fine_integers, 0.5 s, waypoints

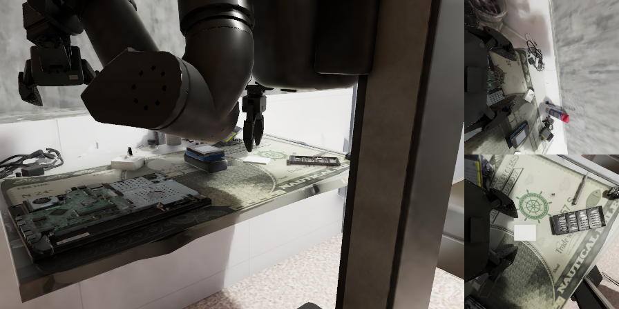R 336 -168 41, 0 0 -100, -54 84 0, 80. L 374 335 212, 77 -22 -60, -27 -96 1, 92. Camera -418 504 306, 76 -59 -27, -61 -79 0
33649,-16833,4062,8788,-30136,-36,7980,37406,33541,21160,26765,-3692,13326,9240

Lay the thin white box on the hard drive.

32651,-17342,728,8809,-30143,-67,7954,37406,33541,21160,26765,-3692,13326,9240
